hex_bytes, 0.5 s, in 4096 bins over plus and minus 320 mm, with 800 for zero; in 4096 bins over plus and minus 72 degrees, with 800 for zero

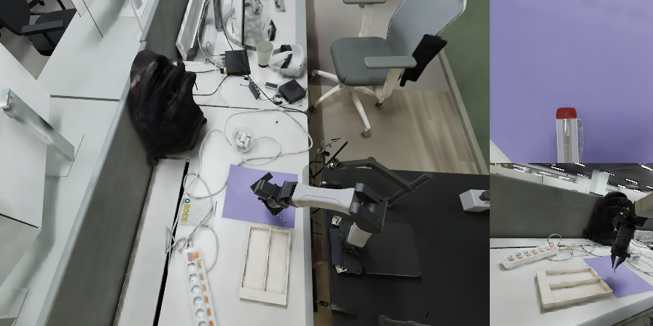R 125 1068 322, -18 95 24, 78 -1 63, 10. Camera 1155, 0 89 45, 100 0 0

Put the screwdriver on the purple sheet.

93597394C9469264CBFFF
